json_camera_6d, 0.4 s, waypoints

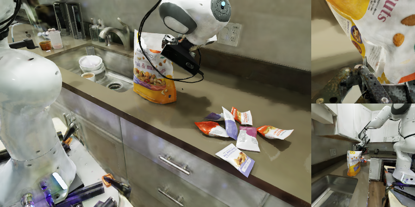R 64 -196 803, -29 12 95, -85 -50 -19, 46. Camera 493, 1 -82 -58
{"arm": {"position": [0.064, -0.196, 0.803], "rotation": [-0.450, 0.860, -0.242, -0.846, -0.497, -0.192], "gripper": 0.046}}

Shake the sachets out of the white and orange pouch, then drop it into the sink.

{"arm": {"position": [0.067, -0.193, 0.807], "rotation": [-0.446, 0.862, -0.243, -0.854, -0.490, -0.172], "gripper": 0.000}}
